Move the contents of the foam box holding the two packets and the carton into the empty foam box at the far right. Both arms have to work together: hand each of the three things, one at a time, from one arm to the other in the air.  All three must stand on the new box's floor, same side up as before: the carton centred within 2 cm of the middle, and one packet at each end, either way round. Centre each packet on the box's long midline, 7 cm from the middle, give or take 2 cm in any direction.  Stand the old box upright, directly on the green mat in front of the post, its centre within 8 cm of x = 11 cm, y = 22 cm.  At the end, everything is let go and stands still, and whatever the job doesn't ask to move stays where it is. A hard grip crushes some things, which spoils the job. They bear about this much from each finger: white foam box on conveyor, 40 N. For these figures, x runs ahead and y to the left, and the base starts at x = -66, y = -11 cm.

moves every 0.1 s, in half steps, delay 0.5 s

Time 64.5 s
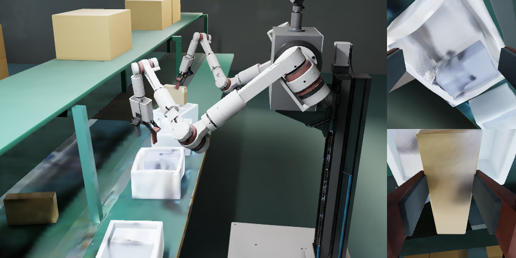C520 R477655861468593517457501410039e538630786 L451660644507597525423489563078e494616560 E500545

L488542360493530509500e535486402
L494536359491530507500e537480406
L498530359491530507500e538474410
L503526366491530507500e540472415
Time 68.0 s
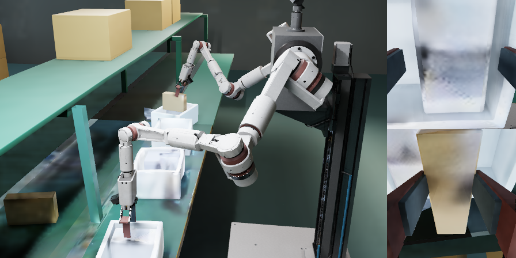C520 R476668861467593517458502409039e543637784 L450690538499600500505500600078e524599492 E500545

R500524500 L501510504
R500520498 L502508502
R502520498 L500506502
R502526500 L501508504
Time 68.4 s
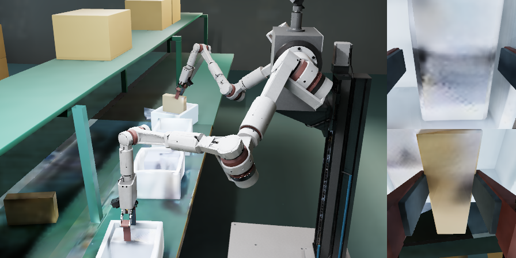C520 R477672861467593517458502409039e545638783 L450693538499600500504500600078e524601492 E500545

R500520500 L501506504
R500520498 L500508502
R500526500 L501512504
R502518500 L501510504
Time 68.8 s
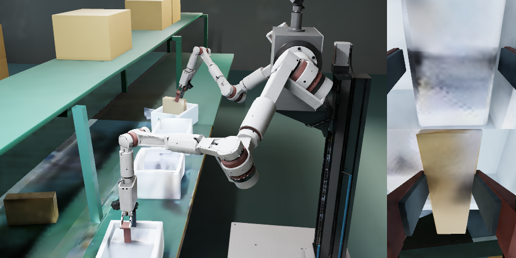C520 R476676861467593517457502410039e546640782 L450694539499600500505500600078e524601493 E500545

R502518498 L500512500
R500526500 L500516500
R502520500 L502512502
R505514507 L502510500
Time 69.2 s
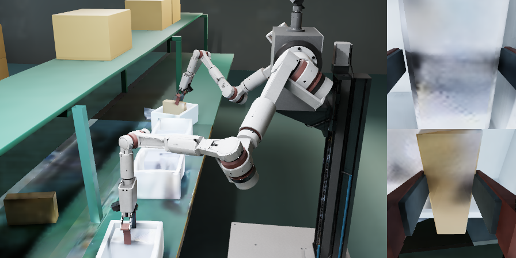C520 R476680861467593517458502409039e547641781 L450696539499600500505500600078e524602493 E500545

R508512517 L500512500
R509504519 L500512502
R504496518 L500512502
R506502511 L500508500
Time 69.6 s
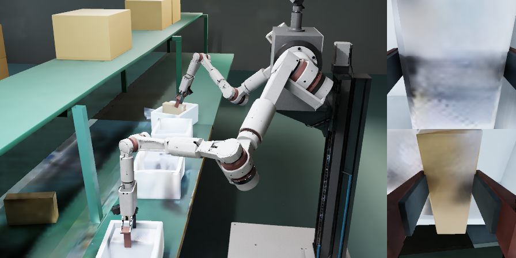C520 R476685861467593517458502409039e548643781 L450699539499600500504500600078e524604494 E500545

R507510505 L500506500
R502512498 L502504500
R497510492 L502504500
R497506494500500500518 L500502500500498500460
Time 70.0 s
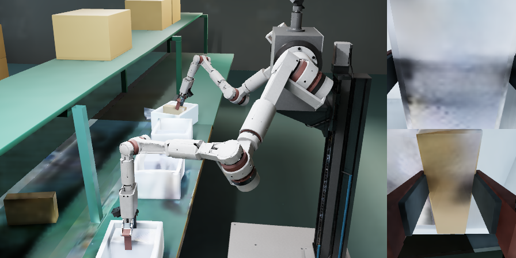C520 R477687863468593516458501409039e549643782 L450701539499600500504500600078e524604494 E500545

R500502498500500500518 L500500500500498500460
R500500500500500500516 L500500500500500500460
R500500500500500500505 L500502500500500500460
L500502500500500500460
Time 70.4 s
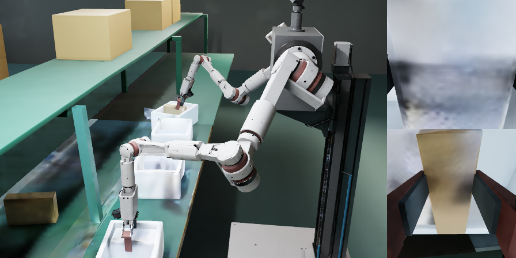C520 R477688864467593517458501409040e549643782 L450702539499600500504500600074e525605494 E500545

L500502500500500498460
hold
R500496502 L500490500
R501490504 L498478498
